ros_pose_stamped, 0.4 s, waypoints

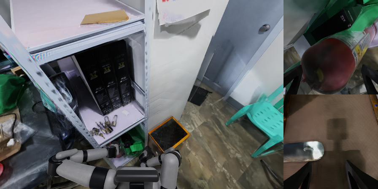R 303 -113 254, 35 -57 -75, 86 51 2, 51. L 302 185 523, 58 2 -82, -82 2 -57, 89. Camera -88 -32 1579, 64 2 -76, 1 -100 -2
right_pose: {position: {x: 0.3032, y: -0.1132, z: 0.2545}, orientation: {x: 0.465, y: 0.810, z: -0.170, w: 0.313}}
right_gripper: {position: 0.0508}
left_pose: {position: {x: 0.3023, y: 0.1846, z: 0.5229}, orientation: {x: -0.669, y: 0.679, z: -0.204, w: 0.222}}
left_gripper: {position: 0.0891}

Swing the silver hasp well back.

right_pose: {position: {x: 0.2915, y: -0.1216, z: 0.2577}, orientation: {x: 0.530, y: 0.793, z: -0.167, w: 0.251}}
right_gripper: {position: 0.0579}
